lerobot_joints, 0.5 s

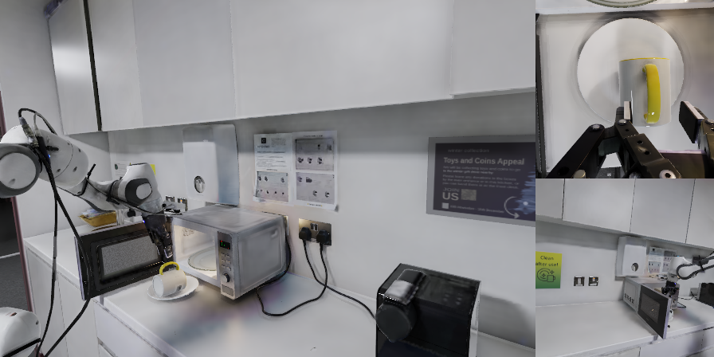R joints 35 -2 -17 -122 -8 129 -151, 554 159 167, 19 -5 -98, -11 -99 2, 50. Camera -82 -803 580, 79 59 -14, 60 -80 -4
{"j1.pos": 35.4, "j2.pos": -2.4, "j3.pos": -17.2, "j4.pos": -121.7, "j5.pos": -8.0, "j6.pos": 128.8, "j7.pos": -151.1, "grip.pos": 58}

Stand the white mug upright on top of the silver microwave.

{"j1.pos": 35.1, "j2.pos": 3.4, "j3.pos": -17.9, "j4.pos": -114.9, "j5.pos": -2.9, "j6.pos": 123.3, "j7.pos": -155.0, "grip.pos": 57}
